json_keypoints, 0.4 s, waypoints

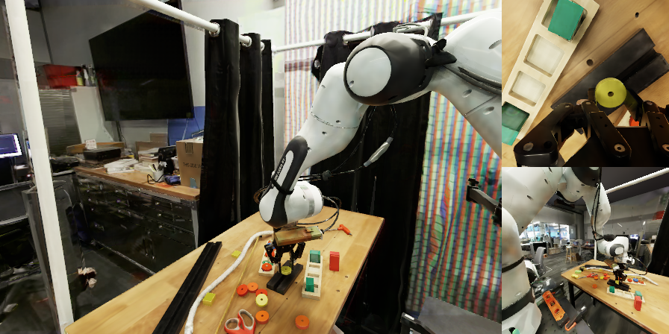R 576 -81 39, -1 0 -100, 49 87 -1, 36. Camera 108 480 561, 72 -65 -22, -68 -73 -5
{"arm": {"points": [577.2, -80.6, 159.3, 562.4, -105.1, 39.5, 590.0, -56.6, 39.1]}}

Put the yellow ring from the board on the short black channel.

{"arm": {"points": [580.9, -83.6, 157.0, 570.5, -100.9, 37.0, 590.7, -66.0, 37.0]}}
